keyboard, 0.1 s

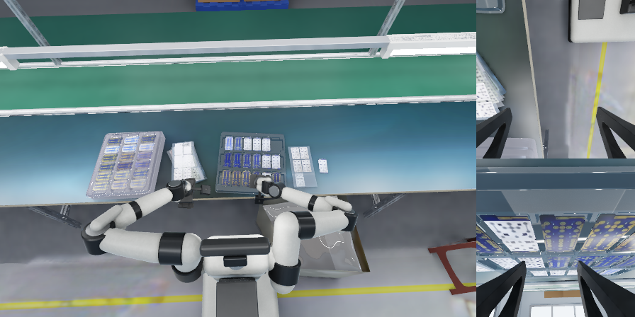R 97 1204 544, 1 82 57, -100 -2 5, 53. L -238 1111 407, 2 100 -1, 2 -1 -100, 89. Camera 1264, -1 87 48, 100 1 0

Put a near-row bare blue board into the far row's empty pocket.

R> a3 f2 s1 L> x1
